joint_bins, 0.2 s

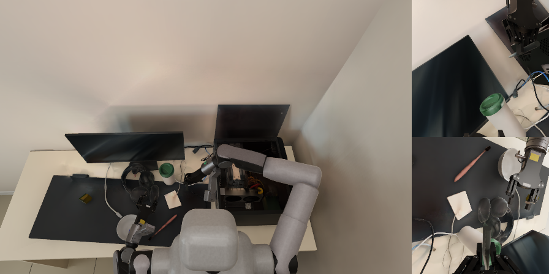R joints 107 28 -112 -97 9 -31 36, 357 96 231, -9 62 -78, -4 78 63, 11. L joints 52 5 -24 -122 10 -33 -22, 313 272 170, 96 -29 0, -24 -79 -56, 46. Camera -82 39 1333, 53 -3 -85, -3 -100 2

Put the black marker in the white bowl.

109 111 134 135 130 145 121 0 139 120 129 132 148 101 141 146
